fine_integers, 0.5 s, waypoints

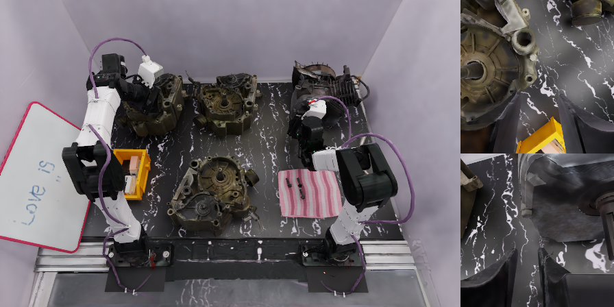R 463 -228 91, 96 0 -29, -6 -98 -20, 24. L 453 288 200, 52 -42 -74, -63 -77 0, 40. Camera -183 18 949, 51 0 -86, 0 -100 0
46347,-22807,9131,-24130,2581,-17855,2404,45273,28759,20033,25678,-9201,9884,4005

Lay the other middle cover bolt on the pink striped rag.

48285,-23032,10559,-23559,3073,-18408,2404,45235,28795,20066,25720,-9251,9836,4046
